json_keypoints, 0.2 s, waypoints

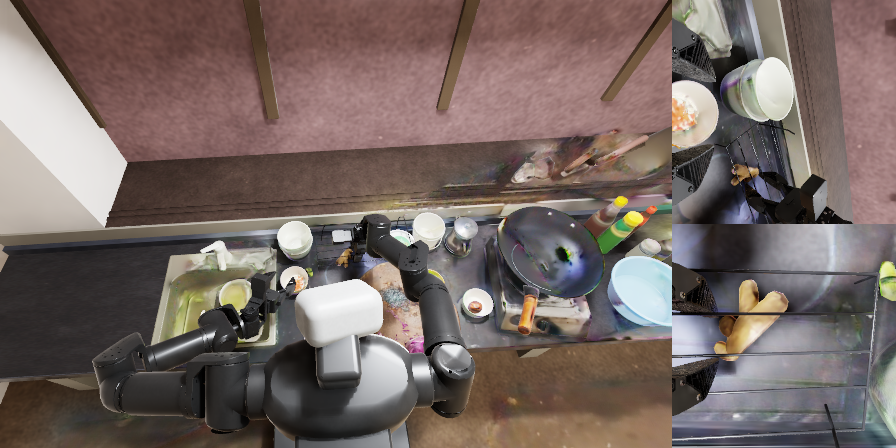R 612 -100 17, 19 19 -96, 98 6 21, 42. L 438 168 193, 82 -34 -46, -38 -93 0, 63. Camera -147 8 1353, 56 -3 -83, -7 -100 -1
{"right": {"points": [588.5, -122.1, 132.8, 581.5, -101.6, 10.8, 641.8, -98.2, 23.5]}, "left": {"points": [339.5, 208.4, 248.0, 422.4, 129.9, 192.7, 453.6, 206.4, 192.5]}}

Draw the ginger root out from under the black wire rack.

{"right": {"points": [591.0, -121.6, 135.3, 585.2, -102.9, 13.1, 644.3, -99.7, 25.8]}, "left": {"points": [339.7, 209.9, 248.0, 421.7, 130.4, 192.7, 453.7, 206.4, 192.4]}}
